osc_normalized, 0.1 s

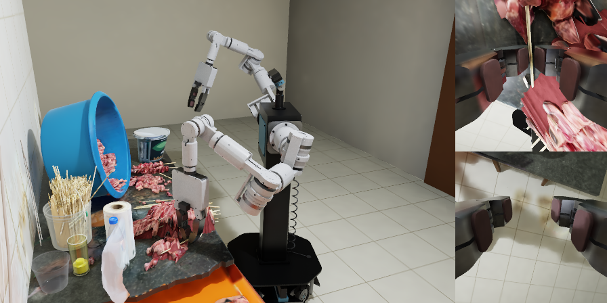R 446 -467 1037, 34 5 -94, 49 -86 13, 74. L 447 619 779, 2 0 -100, 71 -70 1, 22. Base. Head 0 30. Camera 384 1985 1640, -6 -94 -34, -100 6 0

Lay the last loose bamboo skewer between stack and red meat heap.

[0.000, 0.000, 0.000, 0.000, 0.000, 0.000, -0.41, -0.017, 0.008, -0.018, 0.002, 0.013, 0.000, 0.56, 0.000, 0.000, 0.000, 0.000, 0.000]
